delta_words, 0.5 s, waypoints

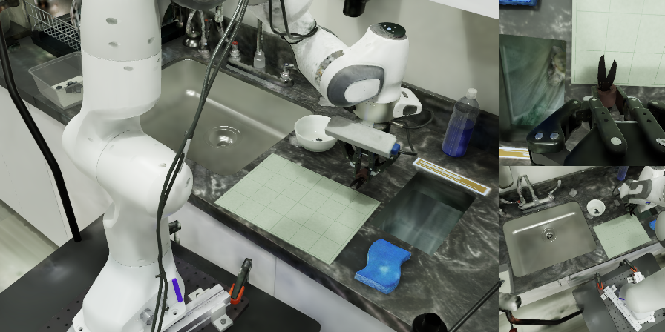R 259 762 910, 1 100 2, -82 0 57, 28. Camera 830, 1 63 78, 100 -1 0

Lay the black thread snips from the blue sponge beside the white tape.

R right 54 down 42 away 98 tipnear 1 cw 5 close 28
